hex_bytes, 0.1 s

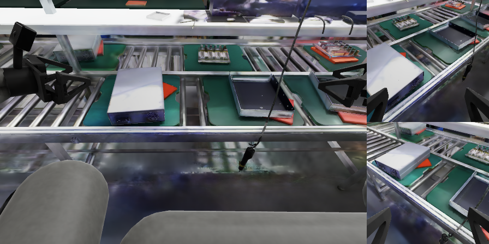R 378 248 398, -61 32 73, 77 0 64, 89. L -266 246 401, 62 31 72, 76 1 -65, 89. Base. Camera 666, 1 71 70, 100 -1 0

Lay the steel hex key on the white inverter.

80080080080080080002880080080080080080003183881C800
